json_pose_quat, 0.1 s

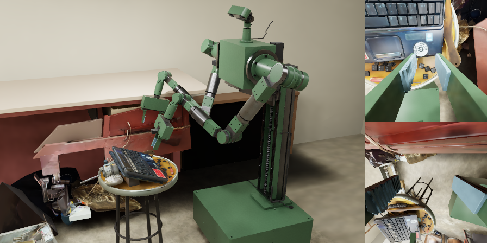R 394 -398 128, 28 1 -96, -96 -3 -28, 86. L 451 -99 102, 39 -10 -91, -3 -99 10, 31. Camera 938 1681 909, -32 -88 -34, -94 34 0
{"right": {"position": [0.394, -0.398, 0.128], "rotation": [0.100, -0.712, 0.688, -0.098], "gripper": 0.086}, "left": {"position": [0.451, -0.099, 0.102], "rotation": [0.051, 0.978, -0.007, 0.202], "gripper": 0.031}}

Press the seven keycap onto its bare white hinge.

{"left": {"position": [0.415, -0.116, 0.076], "rotation": [0.062, 0.982, -0.016, 0.176], "gripper": 0.030}}
